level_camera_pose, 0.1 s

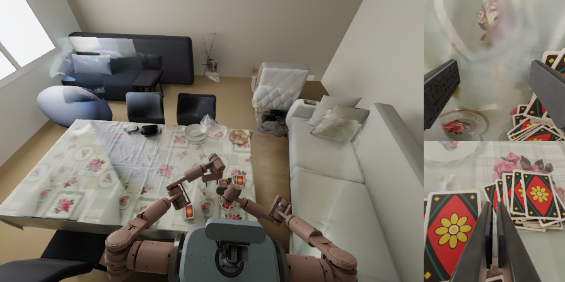R 147 1149 601, 17 70 69, 99 -9 -14, 3. L 13 1154 600, -1 100 0, 98 1 22, 69. Camera 1199, 1 75 66, 100 -1 0
R537787400517570569599491486003 L503788400499600500598501522069

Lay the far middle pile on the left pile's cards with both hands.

R537787393514570570599493488004 L506788393500600500598500521072
